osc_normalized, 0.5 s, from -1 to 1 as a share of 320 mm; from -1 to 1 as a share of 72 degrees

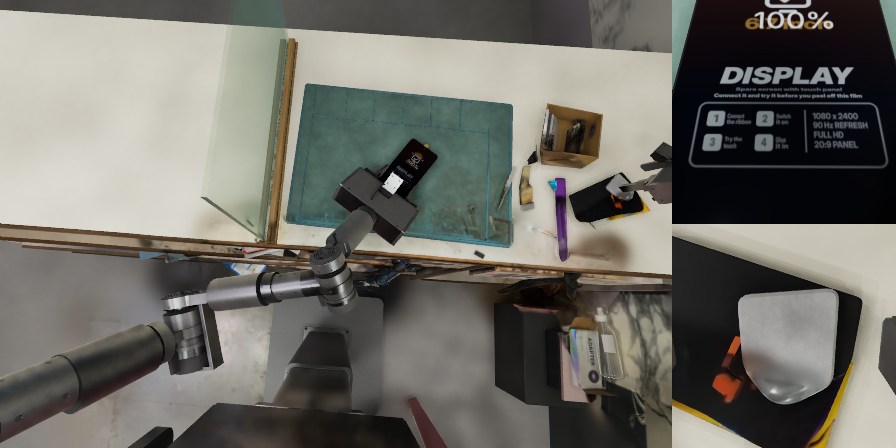R 528 -622 324, 13 12 -98, 72 -70 1, 60. L 503 -143 271, 67 -46 -58, -56 -83 0, 72. Camera 250 -24 997, 20 1 -98, 8 -100 0

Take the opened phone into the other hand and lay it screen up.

[0.003, -0.021, -0.028, 0.003, -0.002, 0.000, -0.48, 0.001, -0.006, -0.005, -0.001, -0.003, -0.005, -1.00]
